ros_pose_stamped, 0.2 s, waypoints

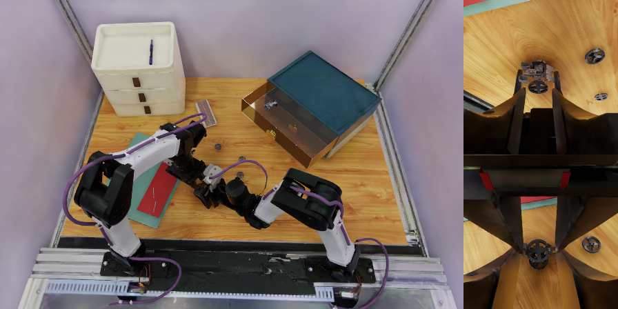R 244 127 34, 49 84 -23, 87 -50 0, 44. L 252 135 58, 0 0 -100, 86 -50 0, 30. Camera -164 1 957, 51 2 -86, 3 -100 -1
right_pose: {position: {x: 0.2440, y: 0.1266, z: 0.0339}, orientation: {x: -0.680, y: -0.391, z: -0.536, w: 0.310}}
right_gripper: {position: 0.0441}
left_pose: {position: {x: 0.2516, y: 0.1349, z: 0.0576}, orientation: {x: -0.867, y: -0.499, z: -0.002, w: 0.001}}
left_gripper: {position: 0.0303}

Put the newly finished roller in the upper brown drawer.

right_pose: {position: {x: 0.2441, y: 0.1266, z: 0.0340}, orientation: {x: -0.681, y: -0.391, z: -0.537, w: 0.310}}
right_gripper: {position: 0.0378}
left_pose: {position: {x: 0.2619, y: 0.1439, z: 0.0947}, orientation: {x: -0.883, y: -0.468, z: -0.005, w: -0.003}}
left_gripper: {position: 0.0304}
